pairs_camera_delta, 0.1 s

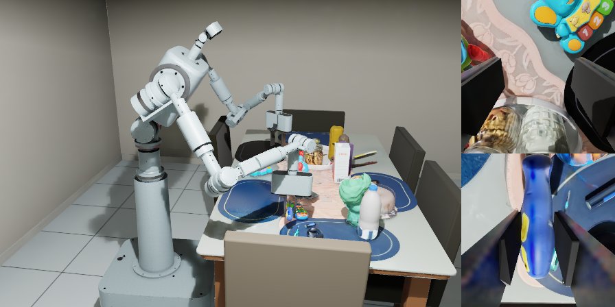R 237 240 1627, -1 94 34, 99 6 -14, 28. L 252 -47 2173, 1 94 34, -70 -24 67, 62. Base. Camera 853, 0 -94 -34

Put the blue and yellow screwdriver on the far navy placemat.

R: position x=+32 y=+8 z=-30 rotation rx=+0.0 ry=+1.1 rz=+0.3 grip=-22 | L: position x=+0 y=+0 z=+0 | base forward=+0 left=+0 turn_left=+0.0
